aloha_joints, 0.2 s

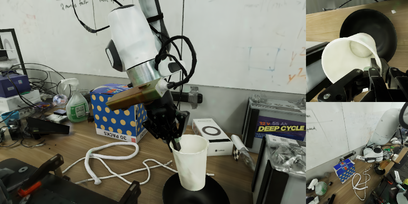R joints 7 24 -4 -137 131 209 -125, 338 -141 198, -4 -38 -92, 10 92 -38, 7. Camera -5 -249 451, 84 41 -35, 43 -90 -2
[0.126, 0.421, -0.068, -2.398, 2.285, 3.653, -2.184, 0.08]

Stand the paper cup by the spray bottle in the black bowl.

[0.133, 0.493, -0.114, -2.394, 2.250, 3.547, -2.160, 0.08]
